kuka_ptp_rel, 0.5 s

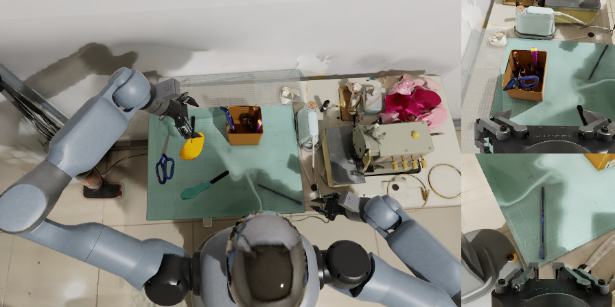R joints -165 29 103 142 35 -24 -36, 198 -238 73, 23 45 -86, 89 -45 0, 20. L joints 102 37 -77 -99 -65 30 62, 450 138 284, 4 -50 -87, -100 -7 0, 103. Camera 37 49 1267, 29 0 -96, -5 -100 -1

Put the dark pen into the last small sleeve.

R: PTP_REL {A1 -0.34, A2 -6.25, A3 -5.30, A4 -1.04, A5 0.25, A6 -0.76, A7 7.83}
R: GRIP(26.8)
